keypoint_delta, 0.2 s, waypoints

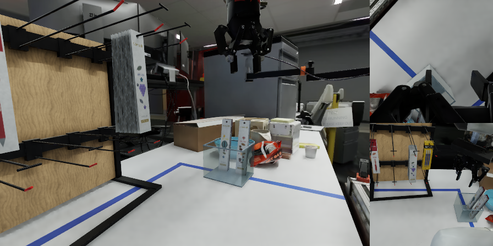R 145 -64 453, 3 99 -11, -98 1 -22, 53. Camera 267, 0 13 99, 100 2 0

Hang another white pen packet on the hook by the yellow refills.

R500517544499500487487499511
